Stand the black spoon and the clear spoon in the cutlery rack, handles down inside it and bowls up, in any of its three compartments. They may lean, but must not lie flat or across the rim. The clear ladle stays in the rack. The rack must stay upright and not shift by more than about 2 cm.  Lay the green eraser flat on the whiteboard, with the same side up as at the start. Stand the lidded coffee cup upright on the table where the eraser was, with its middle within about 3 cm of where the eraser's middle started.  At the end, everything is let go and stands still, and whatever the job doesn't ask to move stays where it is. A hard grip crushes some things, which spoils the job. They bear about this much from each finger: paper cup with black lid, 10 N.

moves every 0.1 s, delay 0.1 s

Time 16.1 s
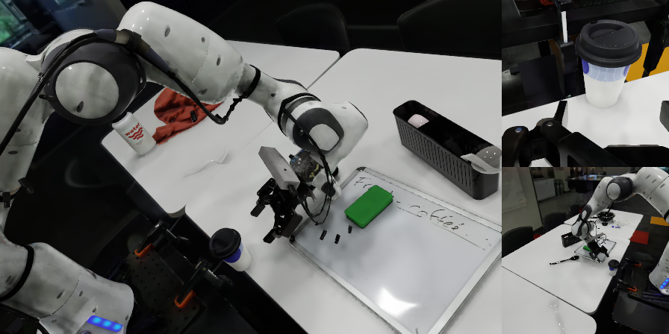C539 R433653368417545469465499594089e423530360

R453523485
R450522483500500499500
R451519482
R461513485
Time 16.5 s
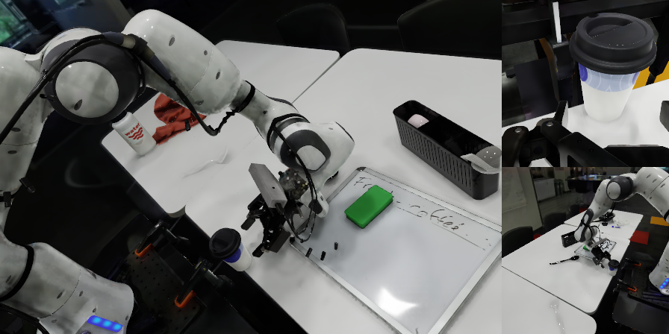C539 R423661364416544469465499594089e422530360

R470509488
R481503493501499497500
R490499496501499497500
R495496498502499497500
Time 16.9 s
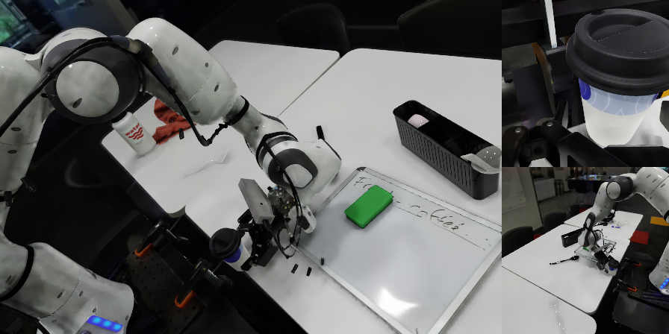C539 R414665361415543469465500594089e422530360

R497496499502499497500
R497496499502499497500
R496497498502499497500
R495496498501499498500
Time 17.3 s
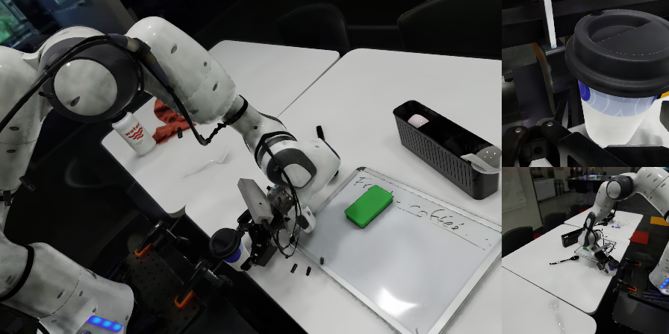C539 R415665361416544469465500594089e422529360

R495497498
R497498498
R499500498
R501501498
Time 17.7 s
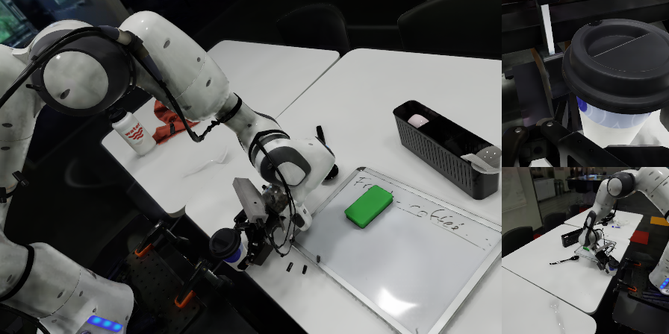C539 R413663361417546469465500594089e421526360

R502502498
R502502499
R502502499
R501502500
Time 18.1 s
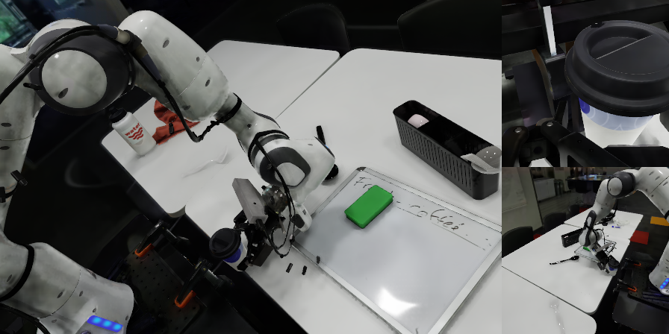C539 R413663361417546469465500594089e421526360

R501502501
R501502501
R501502501
R501502500
R501502500
R501502500
R501502500500500500475
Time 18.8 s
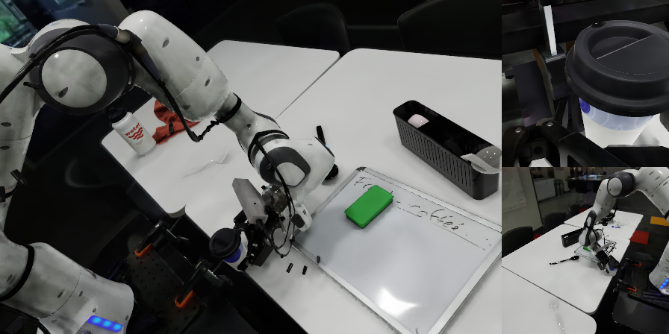C539 R413663361417546469464500593089e421526361

R501502501500500500475
R501501501500500500477
R501501501500500500487
hold
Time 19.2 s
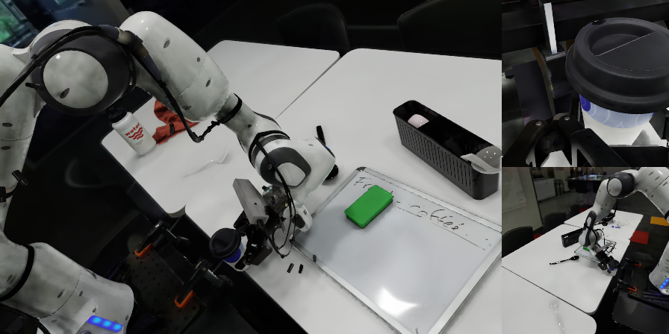C539 R413664361417546468464500593066e421526361

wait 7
R499489499
R498480498500499499500
R498467499500500499500
R498455499500501500500
R498452502499503500500
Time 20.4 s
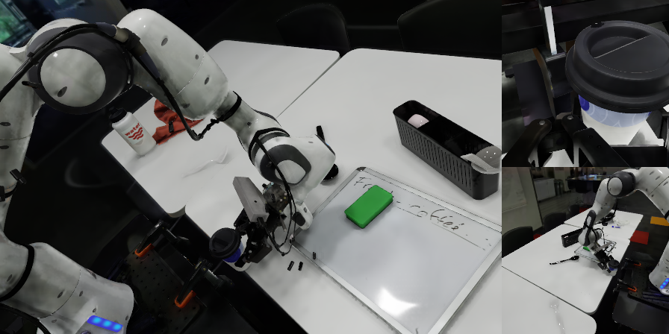C539 R414662361417546469464500593064e420525360

R499454504499505501500
R501462514499511501500
R504469522498516501500
R509476536498524501500
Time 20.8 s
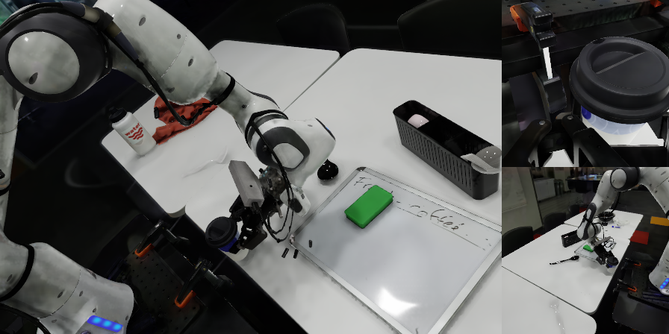C539 R416650366414546475471498596064e418518358

R516480546497530501500
R523484558497534501500
R528486565497536501500
R530489570497534502500
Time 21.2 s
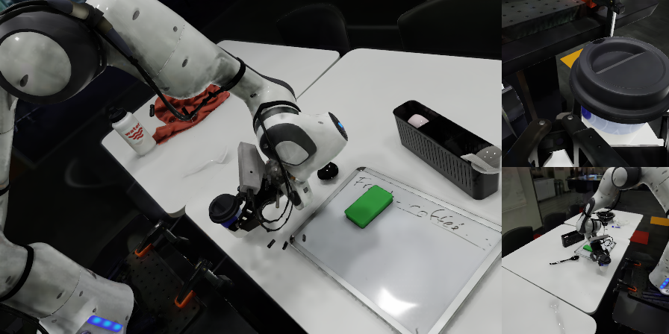C539 R420647380411546499498498600064e419517356

R530492572497533502500
R530496574497531502500
R530499574497530502500
R530501574497530502500
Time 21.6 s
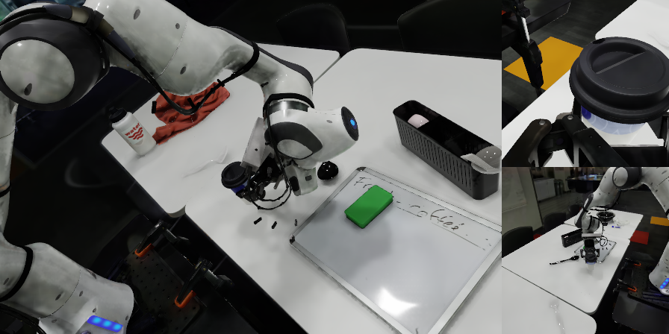C539 R428644403416546528530497595064e420518354

R531502573497530502500
R531503572497531502500
R531503571497531503500
R531504570497532503500
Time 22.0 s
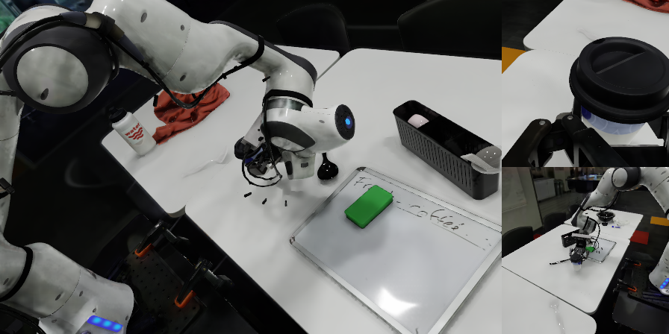C539 R437644427428545552557497582064e420520356

R531505569497533503500
R531508567497535502500
R530511566497536502500
R526515557497534503500
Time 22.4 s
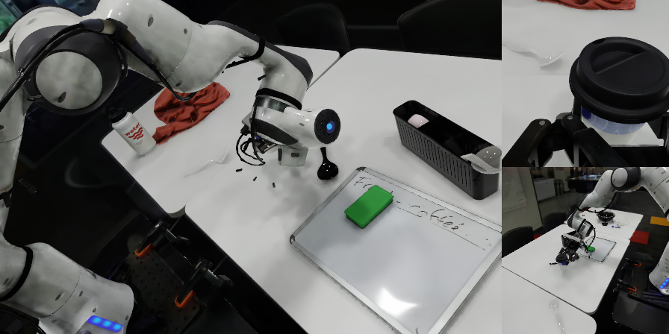C539 R447645449450545574581496558064e420522358

R521518549497531503500
R516522535498523503500
R515524525498517501500
R513530512499510501500
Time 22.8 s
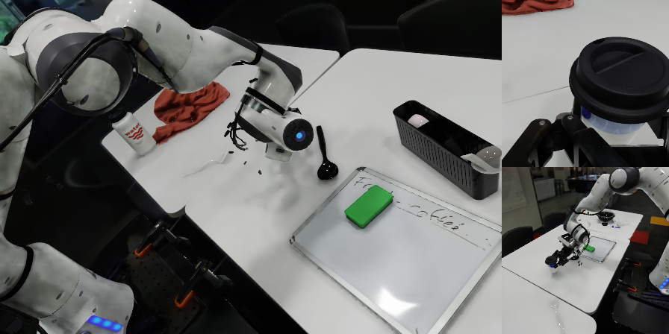C539 R452649465472545585595498532064e419525362

R511534504499506500500
R509533500
R507531499500502500500
R507523499
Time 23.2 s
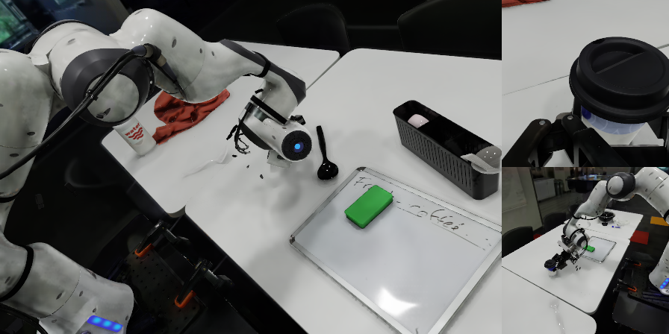C539 R453658467476545586596499527064e421531364

R507517499
R506508498499501500500
R504501496498502501500
R503498496498502501500
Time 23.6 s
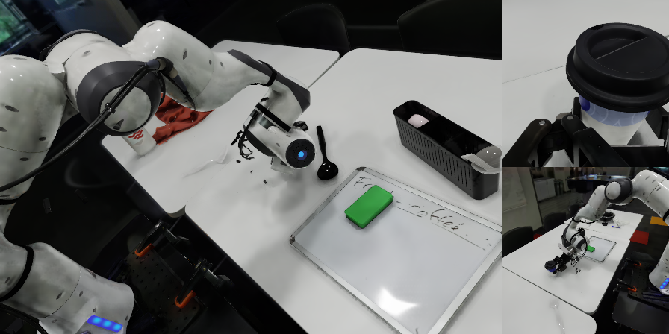C539 R453662467476544586596499527064e422536365

R503498495498502501500
R503498495498502501500
R503498495498502501500
R503498495498502501500
R503498495498502501500
R502497496
R501497497
R499496498
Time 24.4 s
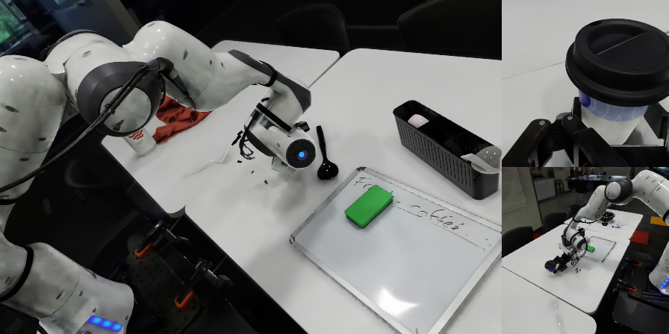C539 R455663466478545586597499526064e422536364

R497497499
R496497499
R496499499
R497499499
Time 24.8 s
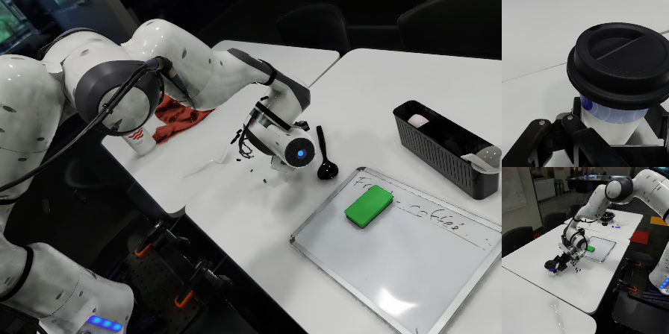C539 R454662466478546586597500525064e422535364

hold
hold
hold
hold
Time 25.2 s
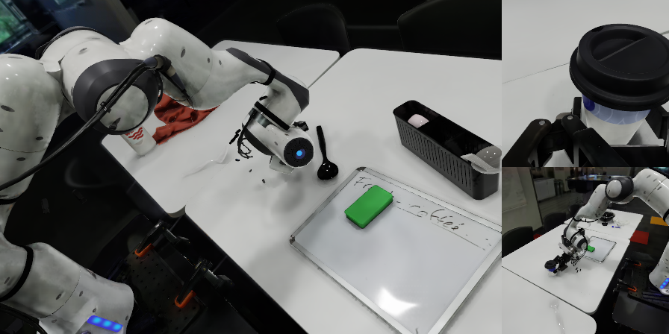C539 R454662466478546586597500525064e422535364

hold
R500500500500500500525
R500499500500500500525
R500499500500500500523
R500499500500500500514
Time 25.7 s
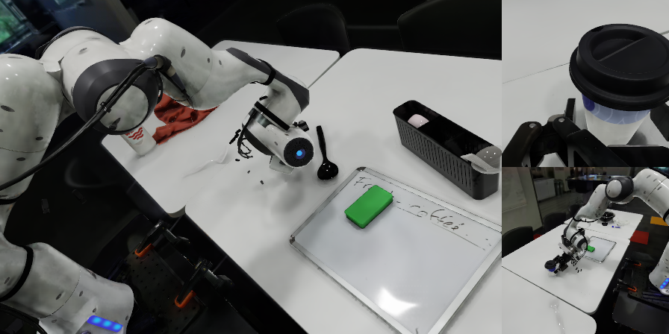C539 R454662466478546586597500525079e422535364

R500500500500500500505
hold
hold
R501492487500499500500
R502485474500498500500
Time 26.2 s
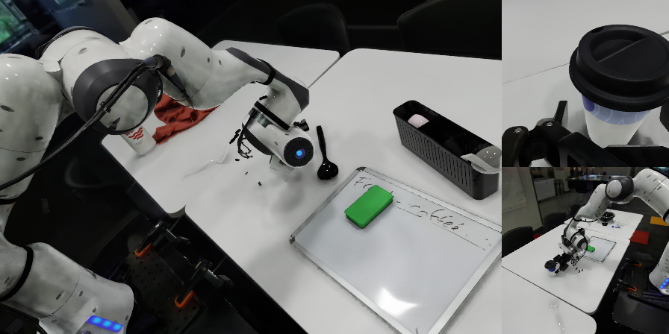C539 R454661466478546586597500525089e422534363

R507477459
R509471449500498500500
R514472443498501500469
R516476440495504500469
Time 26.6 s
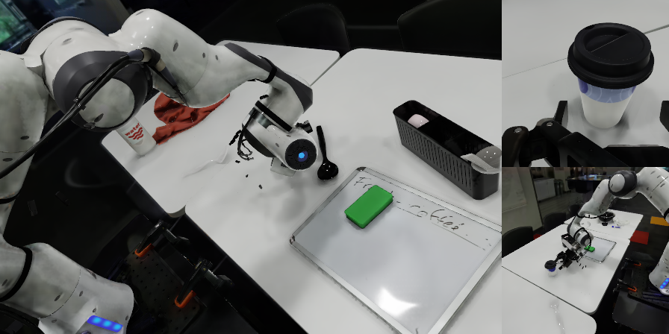C539 R458657456479547586597500523088e423528358

R522482436492506499471
R528487433490508499481
R535493432489510499490
R539497432489511499500
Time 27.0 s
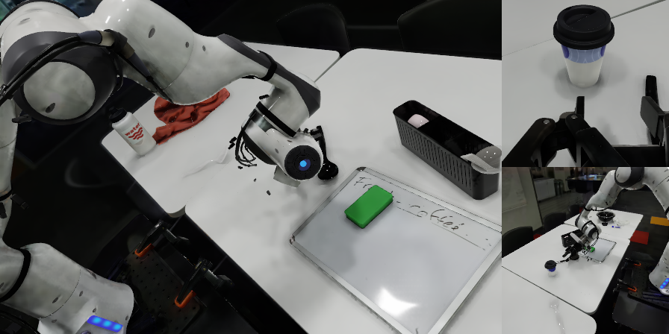C539 R467652437487553584599501515058e422519351

R537501443490511499500
R533505453491510500500
R523509474492507500500
R516513490494505500500
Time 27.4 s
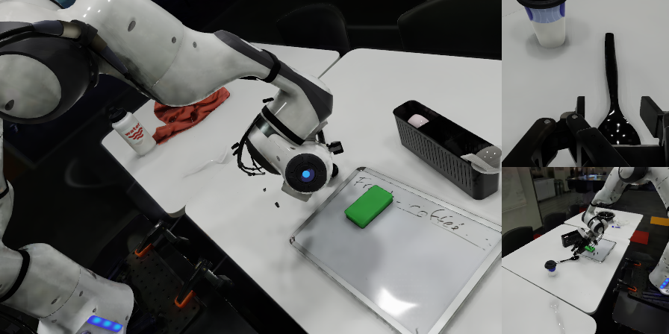C539 R479653419498561579600500502058e421514346

R508511501496502500500
R506508505
R505507507
R506506506
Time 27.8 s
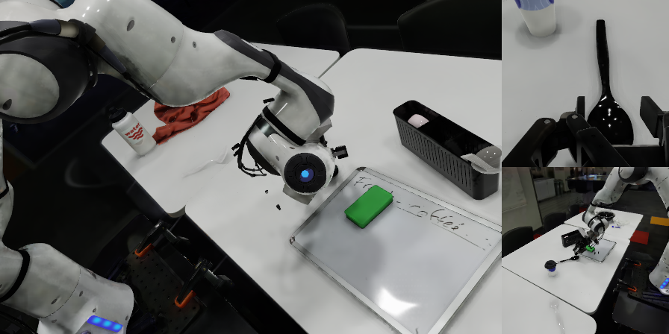C539 R481654416500564576600501499058e421514346

R506506506
R506506505
R506506505
R506506504
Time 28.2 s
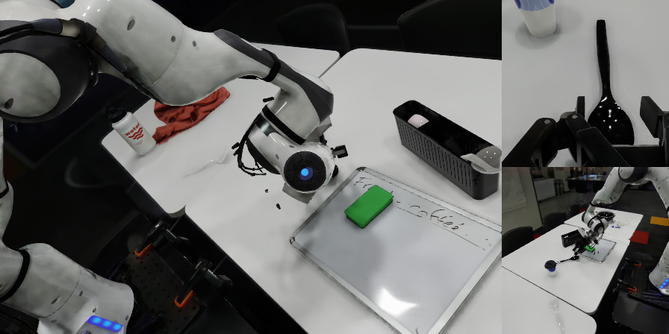C539 R481654417500565576600501499058e421514347

R505505502
R503503501
R502501500
hold
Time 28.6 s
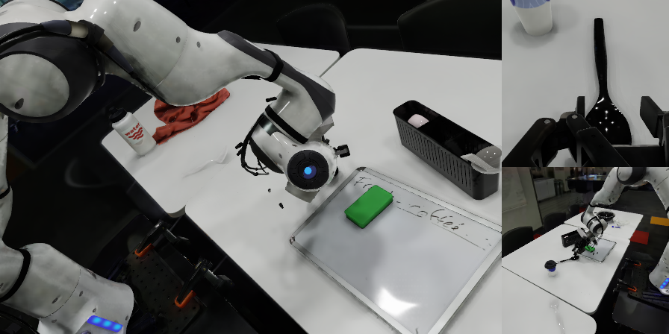C539 R482656418500565576600500499058e421516348

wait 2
R499498499
R499499499
R499499499
R499498500
R499499500
R499499500
R500506509500501500482
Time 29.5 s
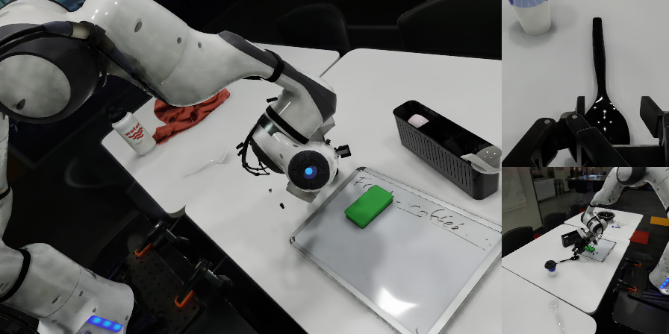C539 R482656418501565576600500499058e422516348

R501513518500501500482
R500523530500501500485
R500532540500500499494
R501536541
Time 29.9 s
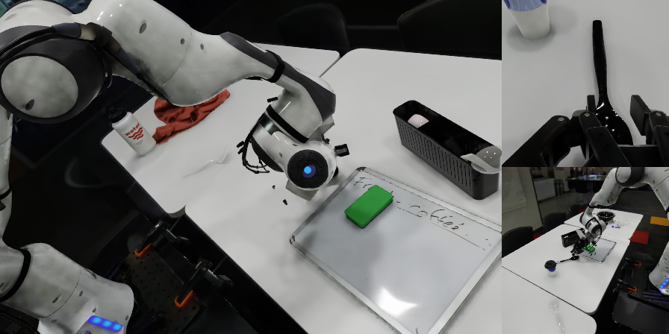C539 R482658422501565576600501498040e422519350

R502536538
R504530529
R506523521500499499500
R508515513
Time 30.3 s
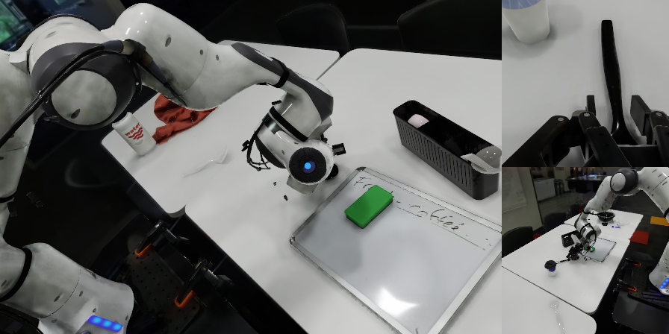C539 R480666432500565576600501499040e423527355

R508509507
R506505504
R504504503
R503504502
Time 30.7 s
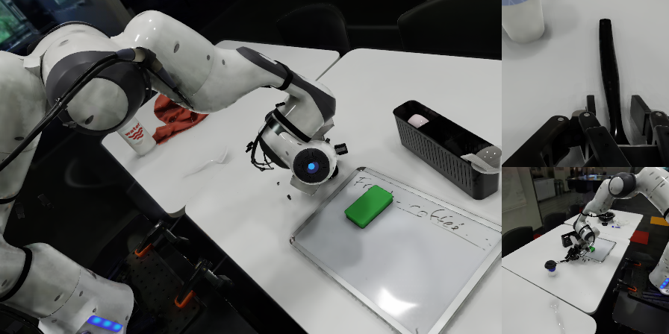C539 R481668434500564577600501499040e424530357

R502504502
R501504501
R500503501
R499502501
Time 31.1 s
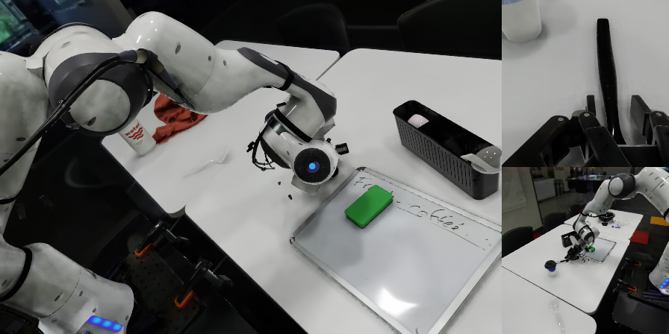C539 R482669435501565576600500499040e424531357

hold
hold
hold
hold
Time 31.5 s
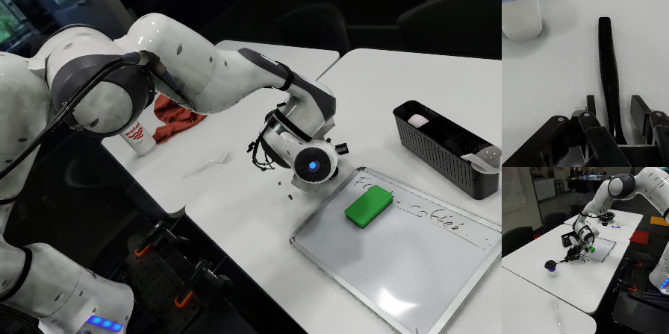C539 R482669435500565576600500499040e424531357

hold
hold
hold
hold
hold
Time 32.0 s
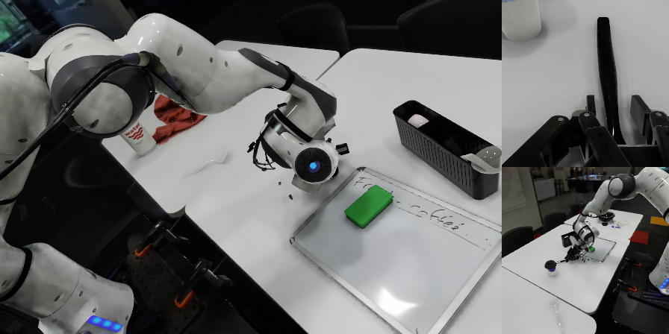C539 R482669435500565576600500499040e424531357

hold
R499500499500500500460
R499500499500500500460
R499500499500500500462
R499500499500500500472
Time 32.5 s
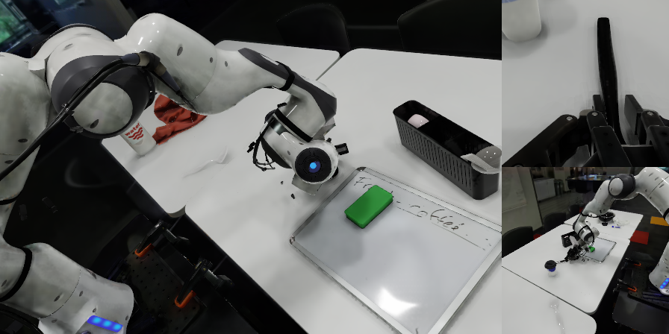C539 R482669435500565576600500499024e424531357

R499500499500500500481
R499500499500500500487
R499500499500500500487
R499500499500500500487
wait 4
R498487497498500500490
R496475495497499500490
R502462494494496498490
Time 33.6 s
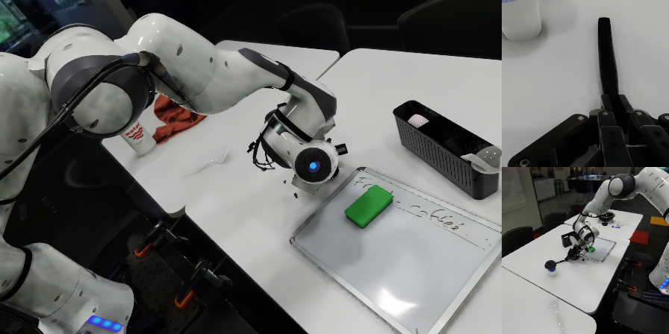C539 R482669435500565576600500499013e424530356

R509450494491493496490
R521444491485487491490
R529443487480482488490
R535445484476478485490
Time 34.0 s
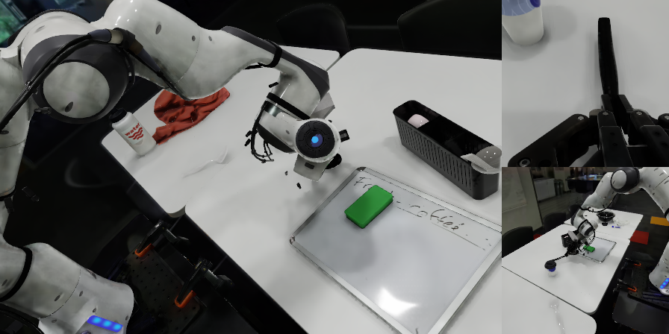C539 R486658432497571570599495509013e421523357

R540447484474477484490
R546448484474476484490
R550450483475476484490
R555451481475476484490
